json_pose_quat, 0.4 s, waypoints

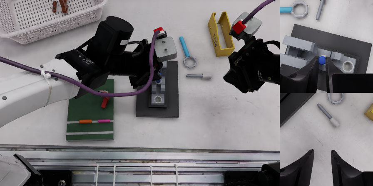R 257 -200 151, 51 49 -71, 70 -71 1, 26. L 276 -25 107, 20 -82 -53, -97 -24 0, 12. Camera -3 17 690, 36 1 -93, 1 -100 -1
{"right": {"position": [0.257, -0.200, 0.151], "rotation": [0.143, -0.854, -0.352, -0.356], "gripper": 0.026}, "left": {"position": [0.276, -0.025, 0.107], "rotation": [0.300, 0.689, -0.540, 0.379], "gripper": 0.012}}

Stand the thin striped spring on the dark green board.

{"right": {"rotation": [0.143, -0.854, -0.352, -0.355]}, "left": {"position": [0.271, 0.018, 0.190], "rotation": [0.275, 0.718, -0.497, 0.402], "gripper": 0.004}}
